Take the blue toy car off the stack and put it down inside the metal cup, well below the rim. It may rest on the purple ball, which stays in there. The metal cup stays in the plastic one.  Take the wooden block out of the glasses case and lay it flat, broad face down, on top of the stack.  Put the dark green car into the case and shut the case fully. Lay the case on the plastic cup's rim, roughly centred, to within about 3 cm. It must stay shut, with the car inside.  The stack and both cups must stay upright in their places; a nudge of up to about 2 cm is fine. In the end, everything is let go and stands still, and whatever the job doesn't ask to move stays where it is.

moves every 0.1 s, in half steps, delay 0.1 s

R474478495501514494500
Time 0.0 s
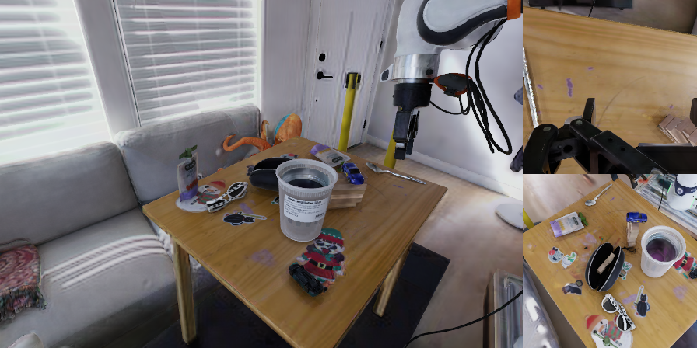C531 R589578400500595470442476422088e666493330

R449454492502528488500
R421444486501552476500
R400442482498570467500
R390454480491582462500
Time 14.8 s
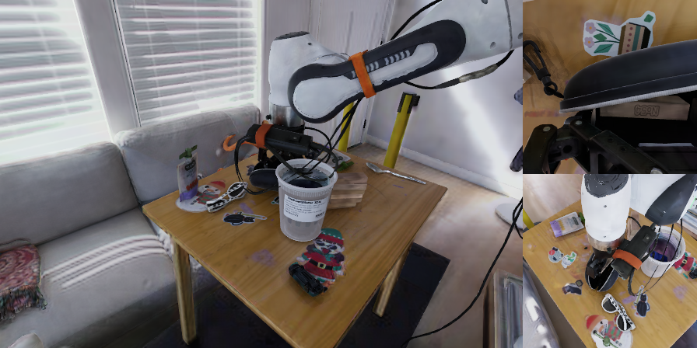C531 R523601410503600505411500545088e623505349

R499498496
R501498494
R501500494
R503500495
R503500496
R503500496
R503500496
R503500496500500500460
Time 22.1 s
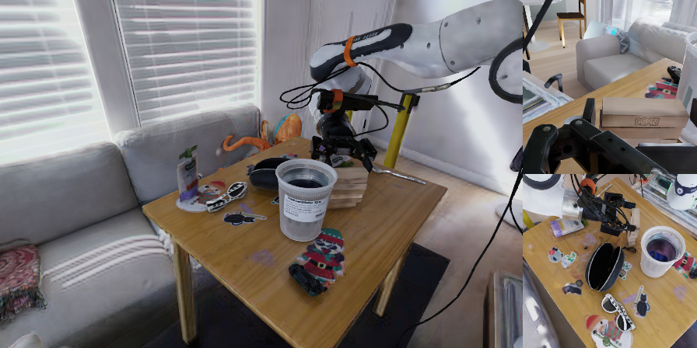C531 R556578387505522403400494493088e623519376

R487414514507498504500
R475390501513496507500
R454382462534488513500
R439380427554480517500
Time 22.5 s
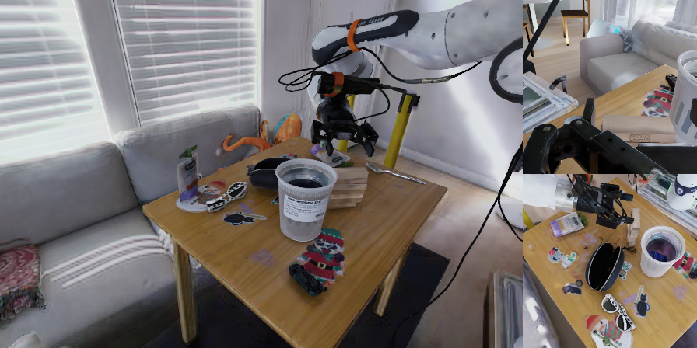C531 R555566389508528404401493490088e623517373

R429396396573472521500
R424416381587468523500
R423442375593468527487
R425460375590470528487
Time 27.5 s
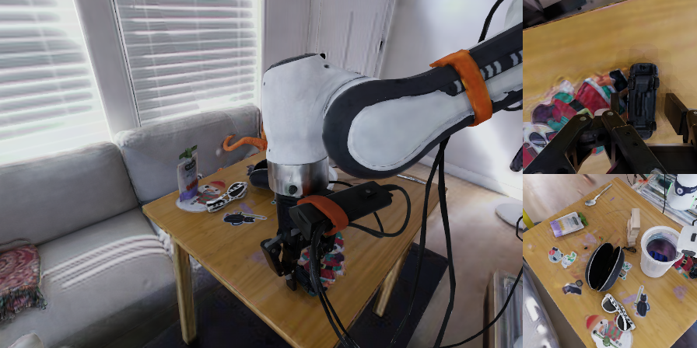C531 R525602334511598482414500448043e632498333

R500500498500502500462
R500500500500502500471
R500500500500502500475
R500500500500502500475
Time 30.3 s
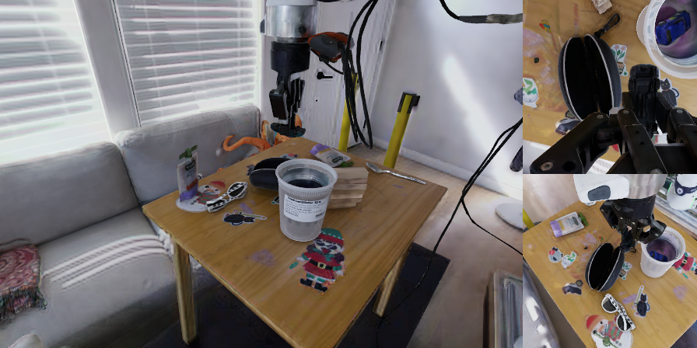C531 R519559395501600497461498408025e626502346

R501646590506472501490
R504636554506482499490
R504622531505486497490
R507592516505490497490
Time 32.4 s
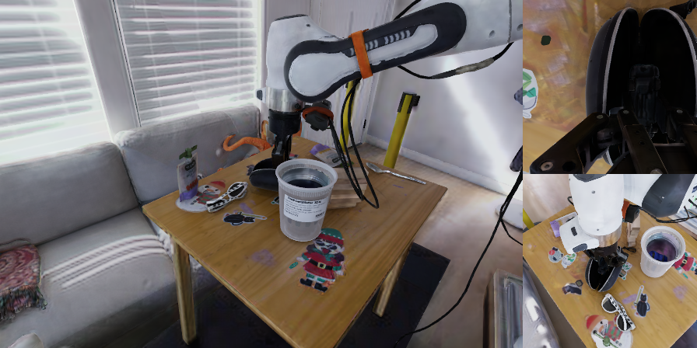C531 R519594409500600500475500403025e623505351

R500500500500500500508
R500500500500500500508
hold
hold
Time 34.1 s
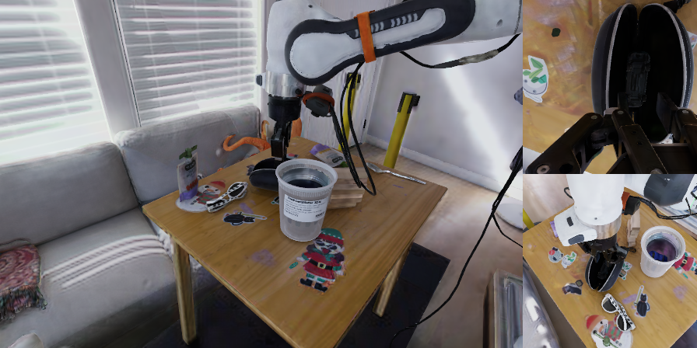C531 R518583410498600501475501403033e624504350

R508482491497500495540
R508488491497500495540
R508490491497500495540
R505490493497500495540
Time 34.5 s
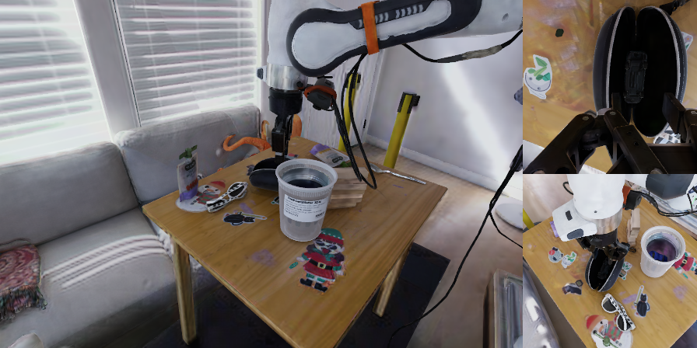C531 R519582410499600501475501403049e624504350

R505490493497500495535
R505492493496500497526
R503494495498500498518
R501496496498500500509
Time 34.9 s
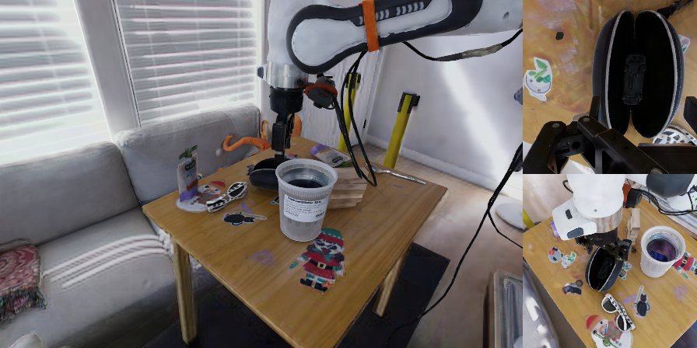C531 R520581409500600501475501403084e624504350

hold
hold
hold
hold
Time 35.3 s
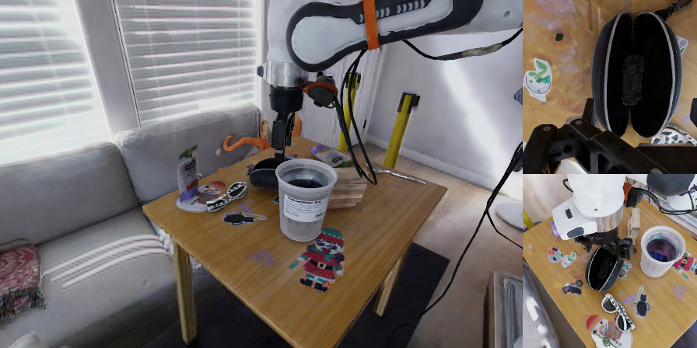C531 R520581409500600500475500403088e624504350

R498522498
R498542500
R496554499500498500500
R496562499
R494554501
R496542501
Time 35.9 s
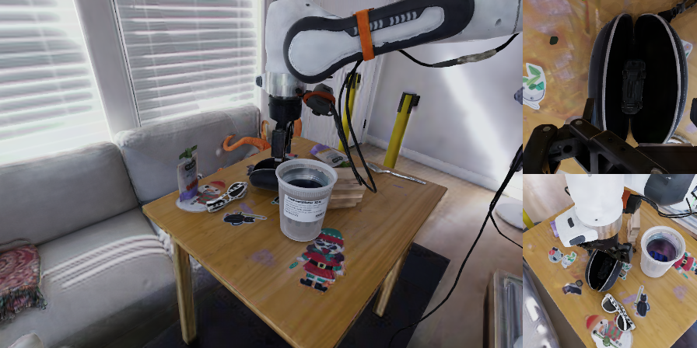C531 R520587409502600499475500403088e623505351

R497526504
R497514504
R498510502
R498510500
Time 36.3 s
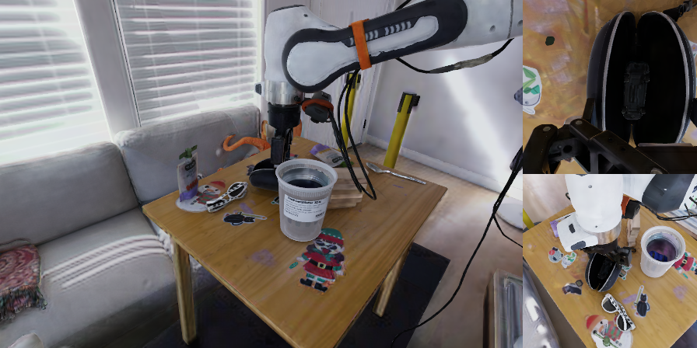C531 R520590409502600499475500403088e623505351

R498506500501500504484
R498504500501500504484
R500498498502500502470
R502504498500500500479
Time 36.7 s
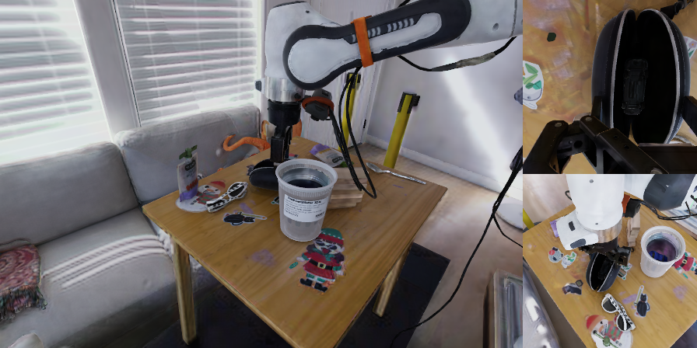C531 R519588409500600500475500403072e623505351

R504504499500500500468
R504504499500500500473
R504508499498500498482
R506512499498500498492
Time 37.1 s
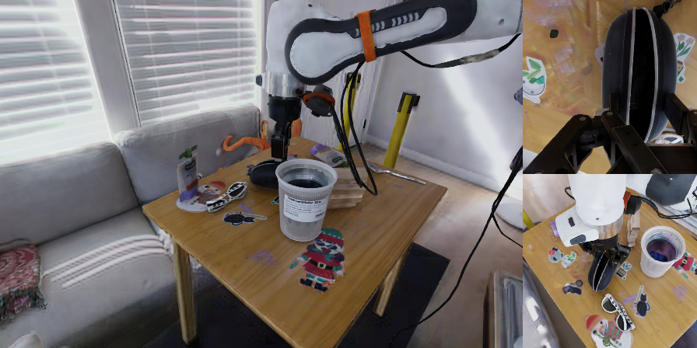C531 R519585409499600501476501403044e624504350

R507502497
R507486497
R507482497496500497522
R504478499498500498522
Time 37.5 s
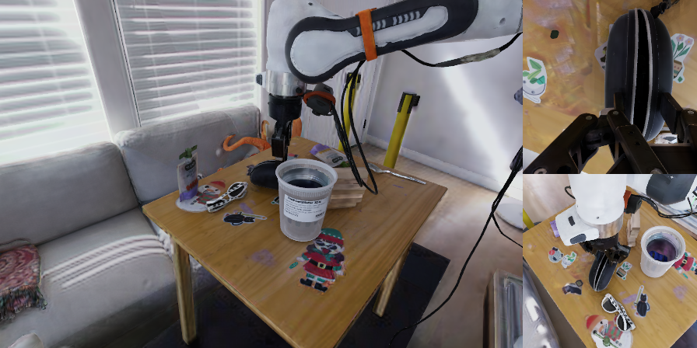C531 R519585409500600501476501403041e624504350

R502486500498500500540
R502496498498500500537
R504522499498500500528
R504544499498500498520
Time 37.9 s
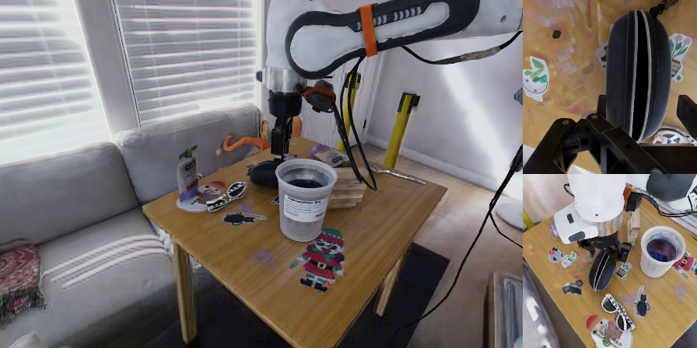C531 R519583409500600501475501403073e624504350

R502558498498500500511
R498564500
R498554502
R498540500
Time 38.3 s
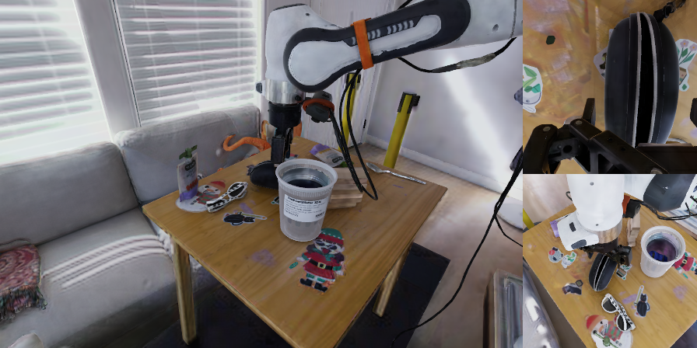C531 R520591409501600500475500403088e623505351

R498522500
R498510500
hold
hold
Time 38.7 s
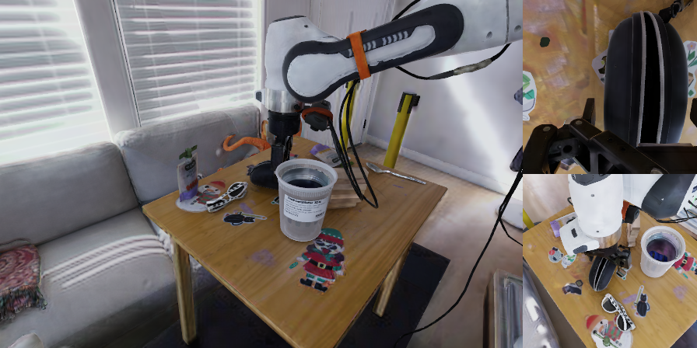C531 R519594409501600500475500403088e622505351

hold
hold
hold
R503496496
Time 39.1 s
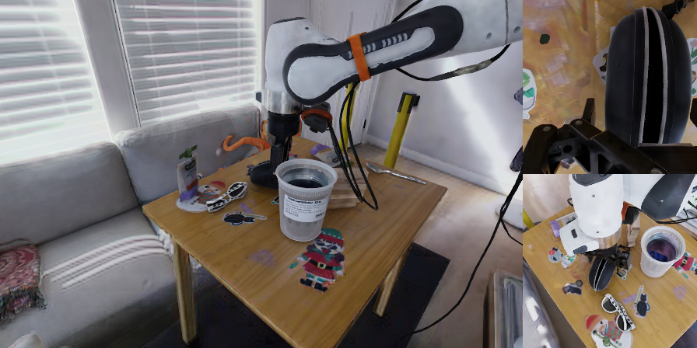C531 R519595409500600500476500403088e622505351

R503496496
R503496496
R503496496
hold
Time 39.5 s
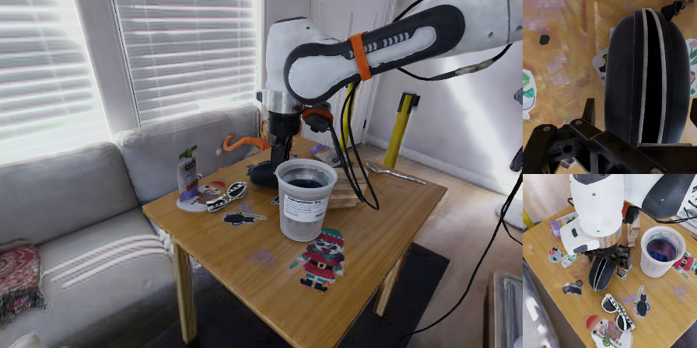C531 R519595409500600500476500403088e623505351

hold
hold
hold
hold
R498502502500500500460
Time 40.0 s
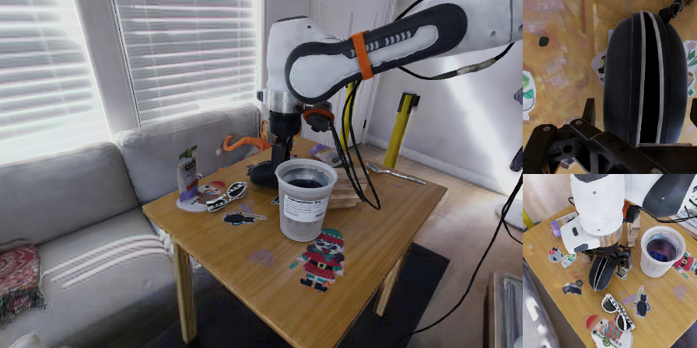C531 R520594409500600500475500403088e623505351

R498502502500500500460
R498502502500500500460
R498502502500500500460
R498502502500500500460
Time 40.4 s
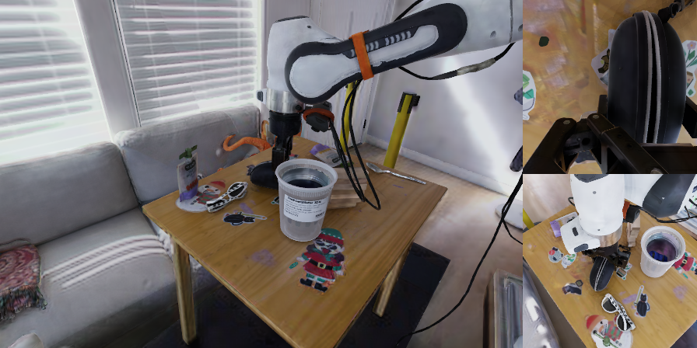C531 R519594409500600500475500403061e623505351

R500504502500500498460
R500504502500500498460
R500504502500500498460
hold
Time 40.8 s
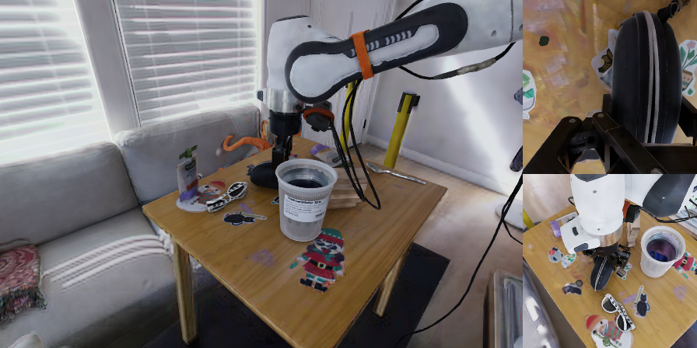C531 R519594409500600500475500403061e623505351

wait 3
R483470515
R466438530
R453408540
R448388545
R459362533500488500490
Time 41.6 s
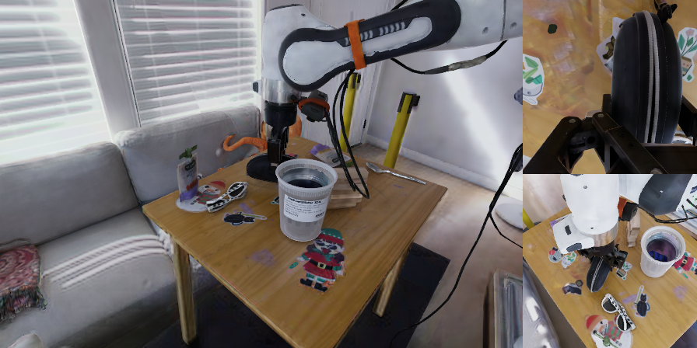C531 R515586412500600500475500403061e620507352

R470344518500476500490
R485326495500464500490
R496314477502456500490
R510318451502466500490
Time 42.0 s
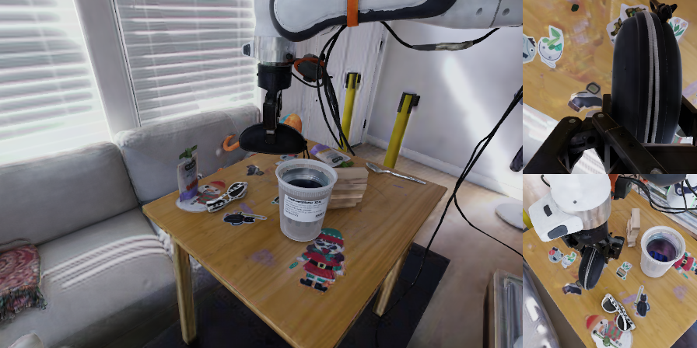C531 R513567413500600499487499401061e617509354

R521324433502476500490
R536348411496488499490
R549364396492494498490
R553400396465498499490
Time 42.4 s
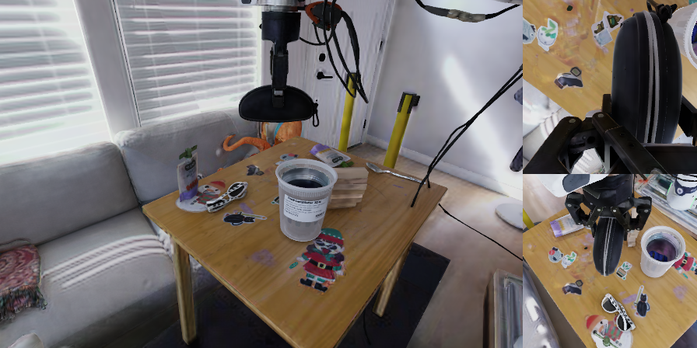C531 R515543402501600498500498400061e616509352

R551428398438502502490
R546460413418504502490
R540482431408506502490
R532508443402506501490
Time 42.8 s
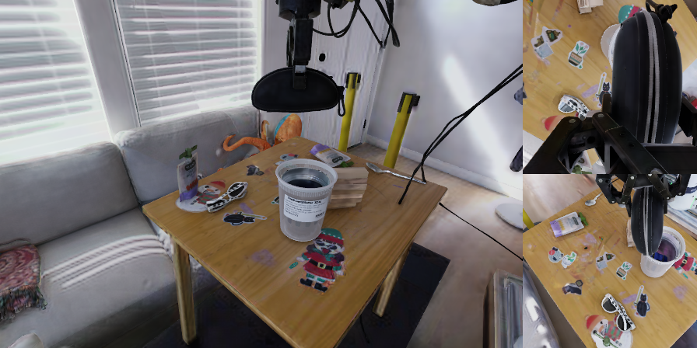C531 R523534385501595470502470405061e618509354

R525524444400506499490
R523544447405504497490
R523558447407502498490
R519566455433500499490
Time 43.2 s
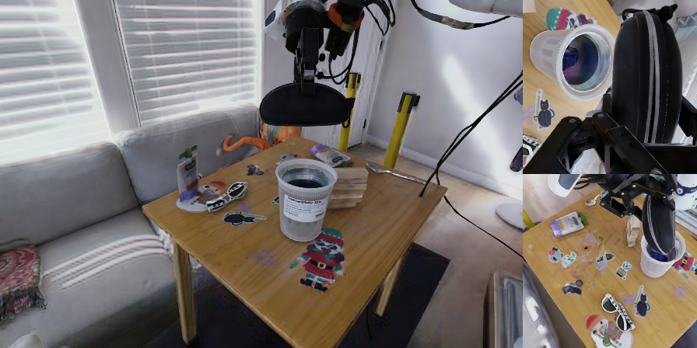C531 R526540378500569428500428431061e620512363

R520570463457500500490
R516552471479500502490
R509528475491502502490
R506512481497504504490
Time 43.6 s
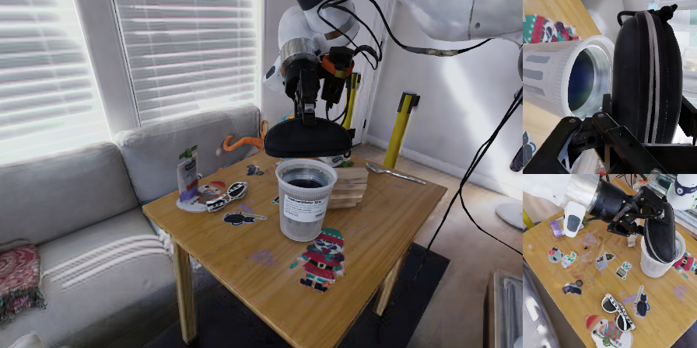C531 R528555375503550413499413450061e620514367

R505506487499504504490
R506506489501504504490
R508508491501504504490
R508500491
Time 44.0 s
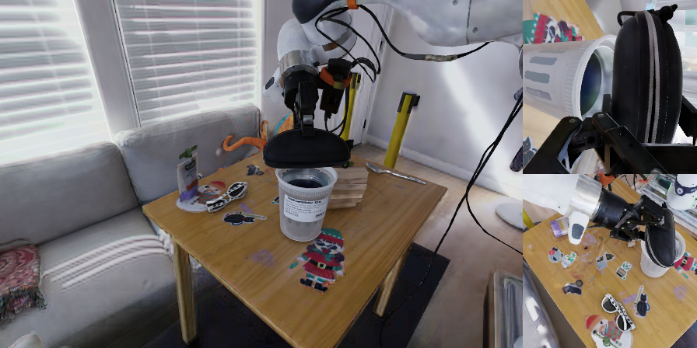C531 R528558374502549413499413451061e620514367

R510492492
R509486494
R509482494
R509482496
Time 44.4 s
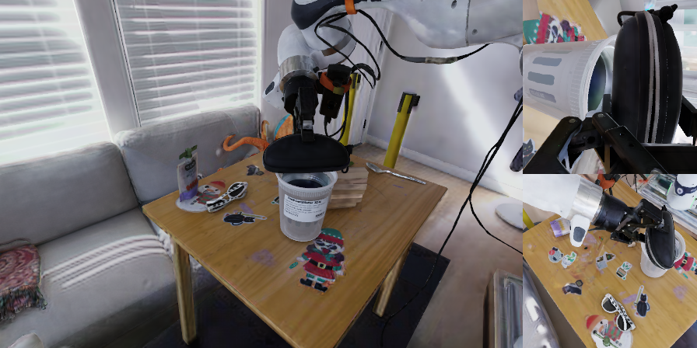C531 R528560374502549413500413451061e620514366

R507482495
R507484495
R507488497
R505494497
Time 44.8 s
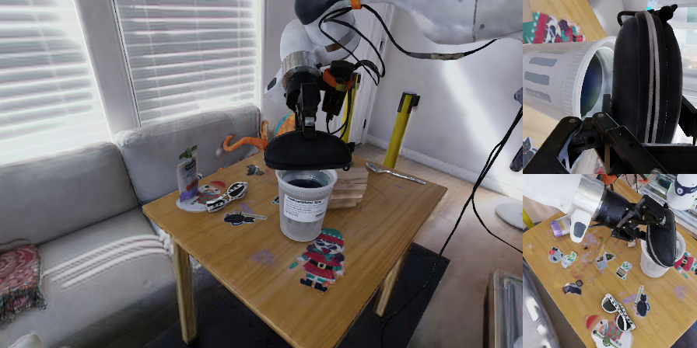C531 R529558373500550413500413450061e622512365

hold
R498504500
R498506502
R497504504
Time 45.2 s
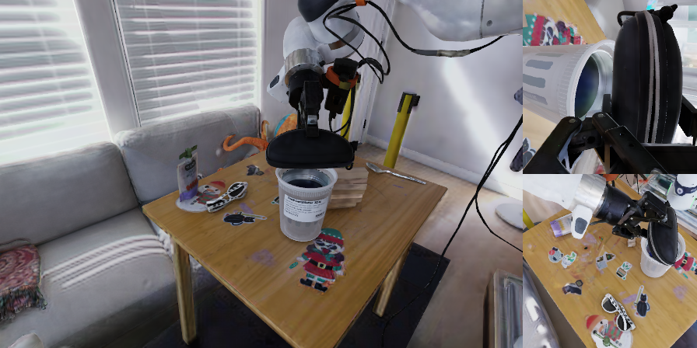C531 R529557373500550413500413450061e623511364

R497502504
R497500504
R497500504
R497500504
R497500504
R497500504
R497500504500500500518
R497500504500500500518
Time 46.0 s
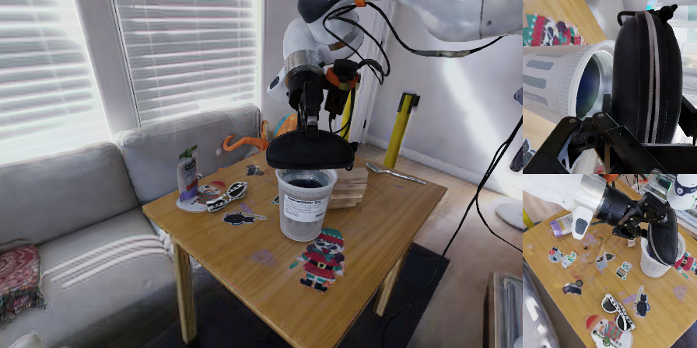C531 R529558373500550413500413450061e623511364

R497500504500500500518
R498500502500500500513
hold
hold
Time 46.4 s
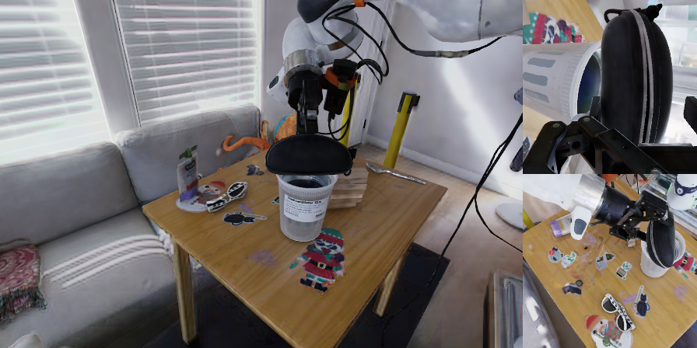C531 R529558373500550413500413450079e623511365

hold
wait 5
R501488516
R501478535
R501466555
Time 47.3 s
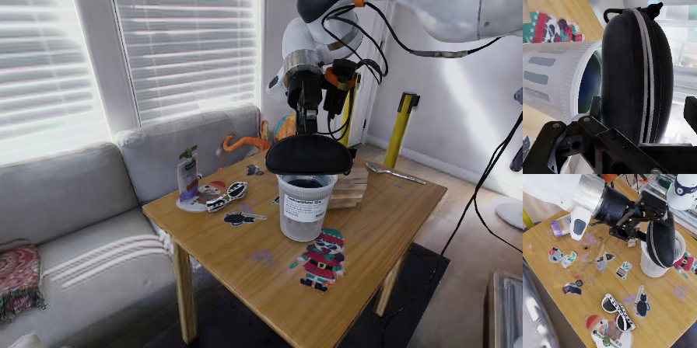C531 R528557374499550414501414450079e622512366

R502458572
R502444582
R499434587
R497436569499500496509
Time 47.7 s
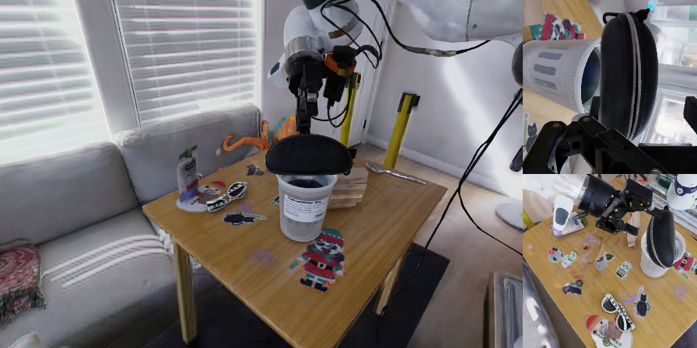C531 R530550384499551414501414449079e620518371

R492442549498500498509
R491464527498498498508
R489480512
R491490504
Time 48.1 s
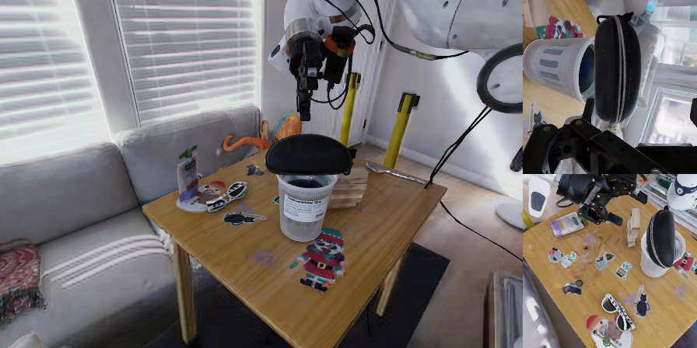C531 R530544390500551414501414449088e616525377

R494492501
R496492497
R497490495
R497492495
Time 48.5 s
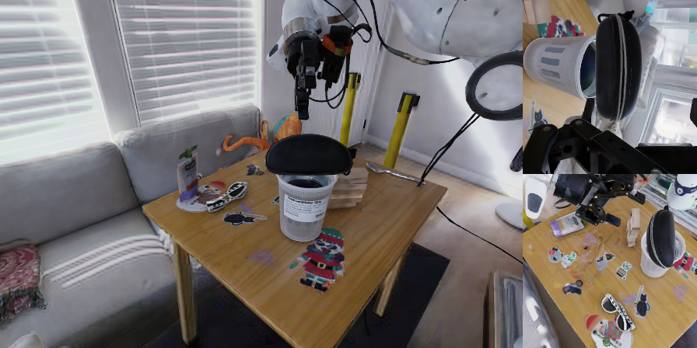C531 R529544391500551414501414449088e614529379

R497494495
hold
hold
hold
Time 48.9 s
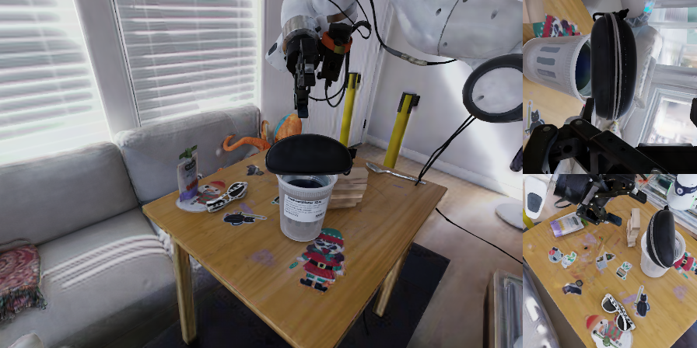C531 R529543390501550414500414450088e614530380

hold
hold
hold
hold
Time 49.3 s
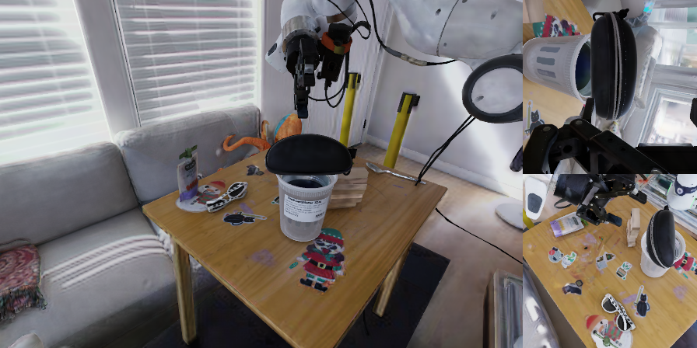C531 R529543390501550414500414450088e614530380

hold
hold
hold
hold
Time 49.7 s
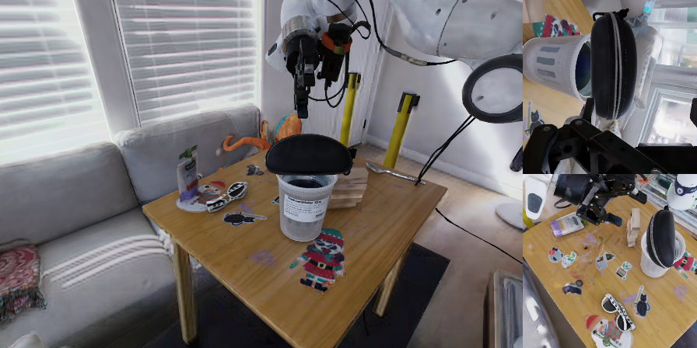C531 R529543390501550414500414450088e614530380

hold
hold
hold
hold
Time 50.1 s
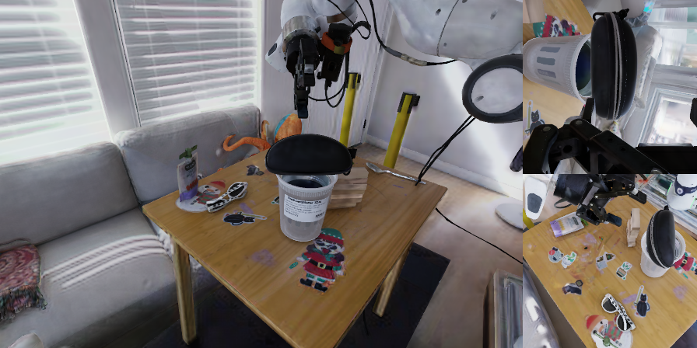C531 R529543390501550414500414450088e614530380

done
